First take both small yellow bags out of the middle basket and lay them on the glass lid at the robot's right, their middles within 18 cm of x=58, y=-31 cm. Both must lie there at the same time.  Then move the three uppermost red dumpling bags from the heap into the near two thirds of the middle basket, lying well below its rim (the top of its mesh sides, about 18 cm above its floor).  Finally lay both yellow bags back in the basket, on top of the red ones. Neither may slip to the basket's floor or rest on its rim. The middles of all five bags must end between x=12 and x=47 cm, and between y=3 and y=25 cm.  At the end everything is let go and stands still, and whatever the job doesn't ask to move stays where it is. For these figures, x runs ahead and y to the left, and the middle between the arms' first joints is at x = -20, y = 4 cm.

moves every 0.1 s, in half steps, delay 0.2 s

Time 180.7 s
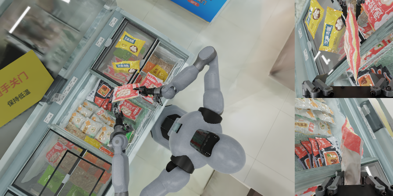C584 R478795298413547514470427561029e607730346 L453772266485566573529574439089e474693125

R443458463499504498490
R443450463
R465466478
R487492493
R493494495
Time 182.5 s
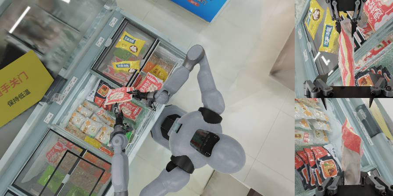C584 R467787291414548516472428564029e587725346 L454772267485566573529574439085e474693126

L495518523499504498500
L495518523
R503504501e480462502 L490518524497502499500
R502502504e473450501 L495520523497504499500
L494520522
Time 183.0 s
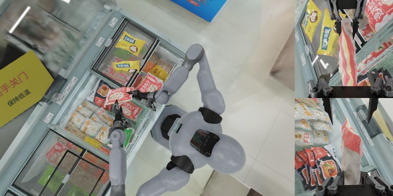C584 R467787290414548516472429564029e585721347 L453777273489568573527573437076e469692134

R500500504 L494522522
Re476458497 L496522523
Re470448496 L495522521
L495524521
L495522521
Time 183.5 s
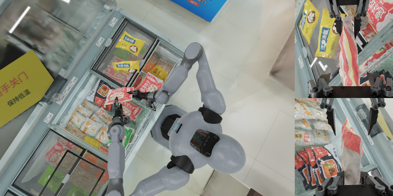C584 R467787290414548516472429564029e580714346 L452782279490568572526572436076e466693142

Re477460495 L495522521
Re471450493 L494522522
L495516512499500498460
L497506504499500498460
L497502499500498500460
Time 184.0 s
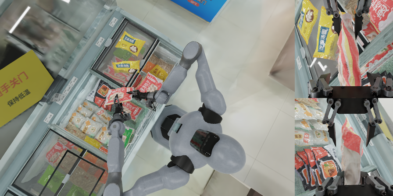C584 R466787290414548516472428564029e576708346 L451786284490568572526572436076e463695148

L500502500500500500460
L503502501500500500466
R501502497500500500474 L503502501500500500474
R502502499500500500474 L503502501500500500474
R502500499500500500474 L503500501500500500474
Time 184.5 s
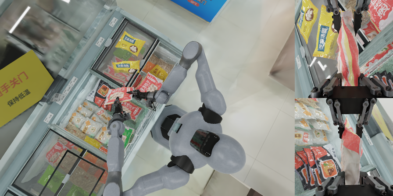C584 R467787291414548516472428564027e576706345 L450787284490568572527572436027e463695149

R500498500500500500540
R500500500500500500540
R502502499500500500538
R504508500499500498519 L496494502
R504508498499500498506 L496494502
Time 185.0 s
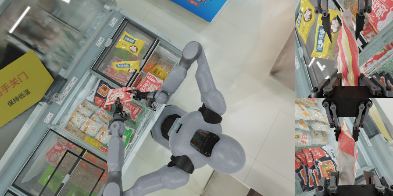C584 R466786291413547516473428564051e576706345 L451788284490569572527571435027e463695149

R504508500 L496494502
R503506501 L496494502
L496494502
L496496502
R506498499
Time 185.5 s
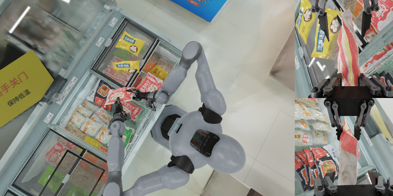C584 R466786291413547516473428564069e576706345 L451788284490569572527571435027e463695149

R511494499
R520490498e502472499 L500498500
R524486498e502464499 L500500500
R524482494 L499500498500502500490
R526484493
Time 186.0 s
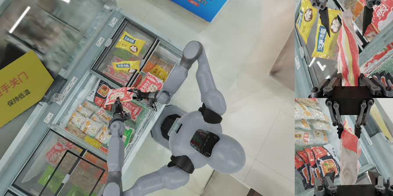C584 R469785291413547516473428564069e576704345 L451787284490569572527572436027e463695149

R526484497 L498502496
R526484497e506468499 L500504496
R526484497e503462496 L503504496498502501490
R519486494 L503504496
R518490499 L505510488497508504490
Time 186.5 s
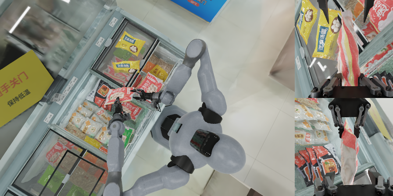C584 R476782289413547516473428564069e579699346 L451787284490568572526572436027e463695148

R518490508502500499500 L507516480497514506490
R521490509504498498500e507464496 L505520472495514507490
R512492505e493462492 L502512483497508504490
R508496510504498500510 L503510485497508504490
R511498519506498499510 L507514480497514506490
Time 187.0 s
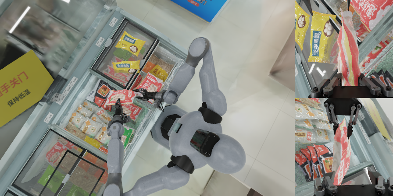C584 R480780290414548516472428563069e581694346 L452790281493570571518571432027e464695147

R513500525508500498507 L503518473495516507490
R513498525508500498500e506472494 L503518473495514507490
R510498518506498499500e501468493 L500514479497510506490
R509498520508498498500 L505514479498512505490
R511500524508498498500 L506516478497514506490
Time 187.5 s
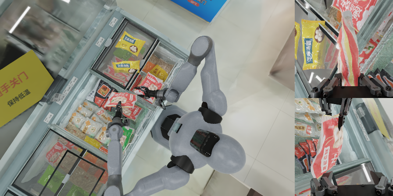C584 R483780295414548518470425559079e583688345 L453793275498572570505570428027e465694145

R511500528509498500500 L502518474497514506490
R512500530510498497500e508474493 L504516475497514506490
R511500524508500498500e500470491 L502514478497510506490
R508498523507498501500 L503514480497512506490
R511502524508498498500 L506514478497514506490
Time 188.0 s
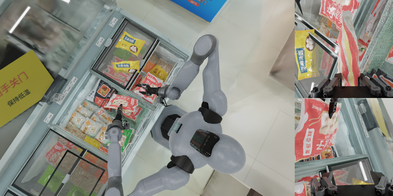C584 R486780300415549520467422553079e586683344 L455797270502574568492567427027e465694142

R510500531510500497500 L504518475497514506490
R510500531508498498500 L504518475498514508490
R510500526506498499500e504476491 L503514480497512506490
R508500527508500498500e497474490 L506514481497510504490
R508500527510500497500 L506514481498512505490
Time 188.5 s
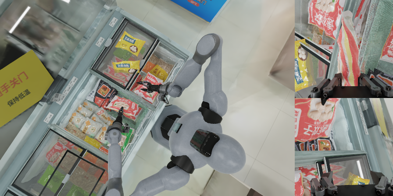C584 R489781306415549521465419547079e588678343 L456801264506576565478564427027e466694141

R509500529509498500500 L505520477497512506490
R510500531509498500500 L505520477497512506490
R511502533510500497500 L505520477497514506490
R510500531510500497500e501476490 L505524484497510504490
R512498530508498498500e499476489 L502526492
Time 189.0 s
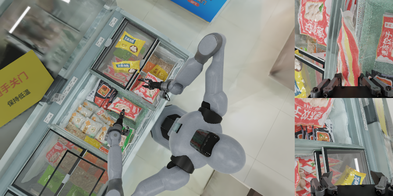C584 R492782313416549523463417540079e589674341 L458805259509578562466561429027e466694140

R509498529509498500500 L506530494498504501490
R510500531511498499500 L508532493
R508500523508498498500 L506526494498502501490
R509500525508498498500 L505528497
R508500527508498498500 L507532501
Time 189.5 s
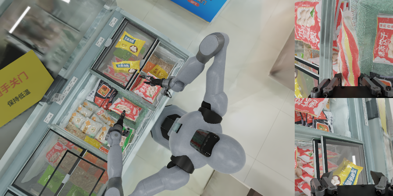C584 R495782319417549526460415534079e590670340 L458810258510579561461560430027e466696141

R510500531508500498500 L508536502
R509498529510498497500 L507536501
R509500529510498497500 L507534501
R510500531509498500500 L507534501
R512500530509498500500 L507536501
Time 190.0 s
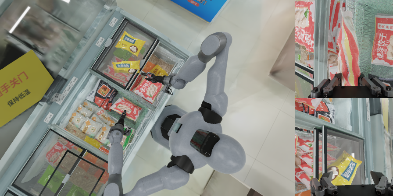C584 R497783325417549527458414528079e591667338 L459816258510579561461559430027e464698144

R510500531510498497500 L507536501
R509498529510498497500 L507536501
R509498529509498500500e514498501 L507534501
R509500529509498500500e518502504 L507534501
R511502533508500498500 L507534501
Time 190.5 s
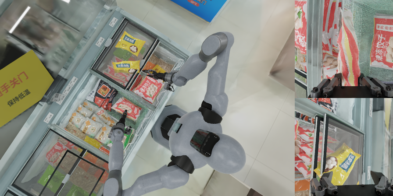C584 R500783332418548530455413519079e592665337 L460824259509579561461559430027e462702148

R510500531510500497500 L508536502
R512500530510500497500 L508534502
R512498530511498499500e517500502 L508534502
R510498531511498499500e523504504 L507534501
R509502534506500499500 L507534501
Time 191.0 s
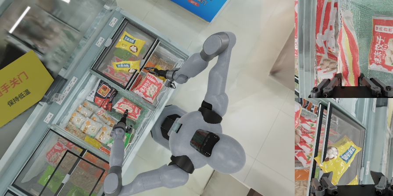C584 R503784339418548532453412512079e594665337 L461832260510579561461559430027e461706153

R506502531506500499500 L506534503e496514525
R506502531506500499500 L506532503e496514525
R506502528506498499500 L507534501
R506504528506498499500e522510506 L508536498
R505502525506500499500e525514509 L506530499
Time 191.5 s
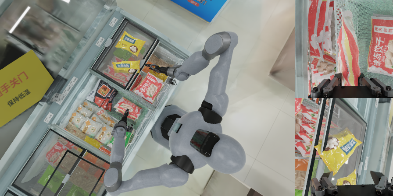C584 R506785346419547534452413506079e596665338 L462839262510579561461559430027e460710157

R499502528 L506530499
R492504527502502504500 L505532502
R493508529 L507534501
R494512526e521524514 L508532502
R492510527499502503500e527526512 L506532503
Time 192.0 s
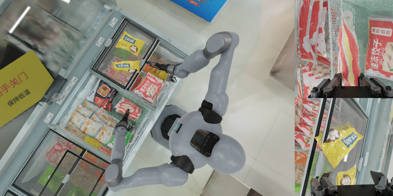C584 R506787353419546536452412504079e599668339 L463846262510579561461559429027e460715161

R494508531 L506532503
R495510528499502503500 L506532503
R495510528 L505532502
R495510528499502503500e525528512 L506530503
R493510529e530532513 L506530503
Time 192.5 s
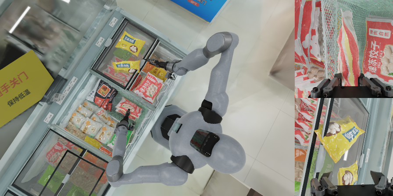C584 R505790359419545537453412505079e602673342 L463853262510579561461559429027e460720164

R494510531499504503500 L506528503
R491508530 L506528503
R493510529499504503500 L506530503
R494512531e519530510 L506530503
R495510521e524528507 L505524502
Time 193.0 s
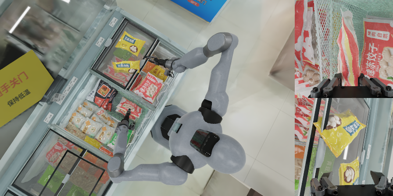C584 R504793365419544537454411506079e605678344 L464859263510579561461559429027e461724167

R496506525500502504500 L504518503
R492508527 L504516503
R494510531501502502500 L506516503
R493508529501504502500 L505518502
R492510527e503520505 L506518503
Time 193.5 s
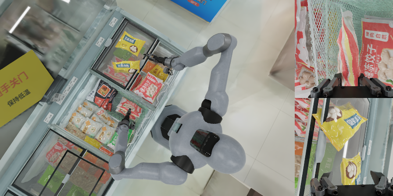C584 R503796372418543539456410507079e607684345 L464865263510579561461559429027e462729170

R492510527499502503500e503520505 L506518503
R494510531 L508516502
R495510528 L505516502
R496504518501502502500 L505512502
R495504516 L505508502
